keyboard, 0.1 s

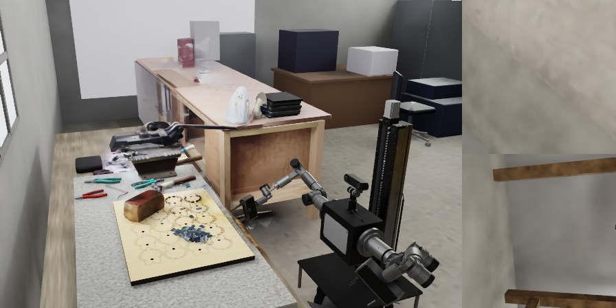R 16 1330 2446, -81 20 -55, -22 -97 -2, 92. L 500 1065 1336, -27 82 51, 64 55 -54, 92. Base. Head 0 -7. Camera 835, 0 34 94, 100 0 0

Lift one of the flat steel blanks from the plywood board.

R> d10 r19 s2 i3 q3 j2
